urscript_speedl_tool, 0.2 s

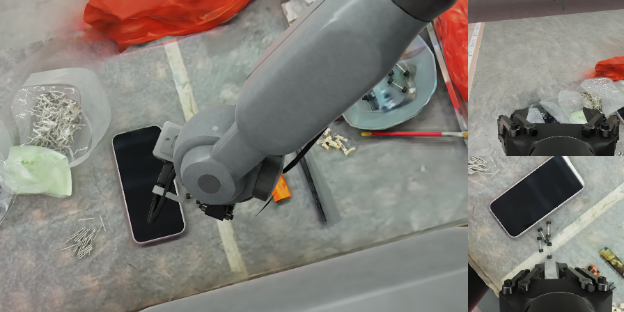R -8 1047 150, 0 100 0, 34 0 94, 20. L -386 872 83, 0 60 80, 100 -2 1, 89. Camera 1092, 0 98 19, 100 0 0

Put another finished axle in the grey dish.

speedl(in_tool([-0.001, 0.002, 0.004, 0.00, 0.00, 0.00]), a=5) # right
rq_move(202) # right
speedl(in_tool([0.000, 0.000, 0.000, 0.00, 0.00, 0.00]), a=5) # left
rq_move(0) # left
